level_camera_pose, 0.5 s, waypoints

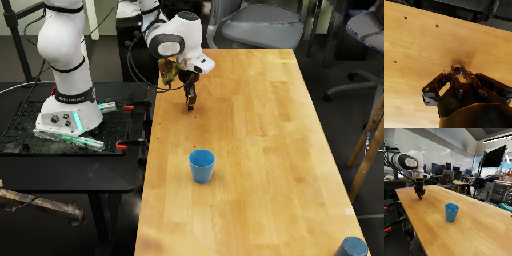R -8 857 1170, 1 100 0, -18 0 98, 28. Camera 883, 0 64 77, 100 0 0
R498714542501600500482500598028

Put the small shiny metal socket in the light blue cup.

R499696529501600500482500598000
